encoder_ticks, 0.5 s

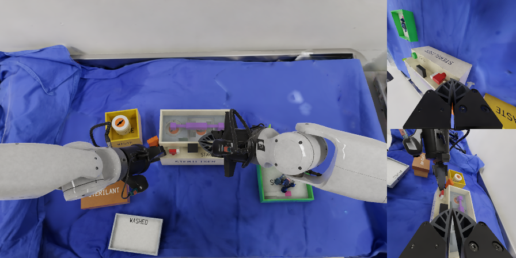R joints -17 -26 -10 -126 31 20 14, 354 -10 151, 31 71 -64, 90 -1 43, 0. L joints -29 -41 73 -126 24 11 0, 344 105 81, 37 -54 -76, -12 78 -61, 0. Camera 115 21 825, 37 0 -93, -1 -100 0
1852,1755,1933,614,2406,2281,2209,0,1721,1584,2884,615,2325,2172,2043,0

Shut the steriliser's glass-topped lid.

2075,1682,1725,625,2595,2485,2182,0,1723,1581,2885,618,2325,2171,2041,0
